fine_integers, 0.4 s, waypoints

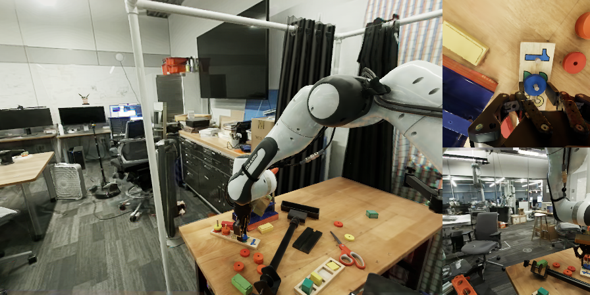R 640 -147 27, 1 0 -100, -29 96 0, 37. Camera 142 460 603, 69 -68 -24, -71 -71 -2
64000,-14747,2655,-4643,31008,-1,3672

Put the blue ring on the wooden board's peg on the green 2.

63974,-14854,2467,-4675,31073,-52,516
